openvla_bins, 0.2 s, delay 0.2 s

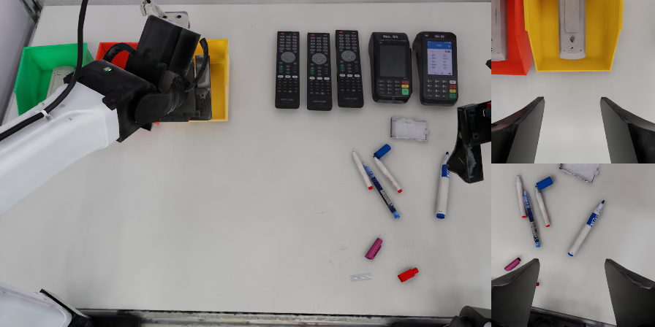R 343 -11 574, -10 -15 98, 97 -23 7, 74. L -110 -101 677, 4 -28 96, 100 -1 -4, 63. Camera 703, -4 -42 -91

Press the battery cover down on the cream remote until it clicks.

128 128 128 128 128 128 220 129 130 122 127 128 128 189
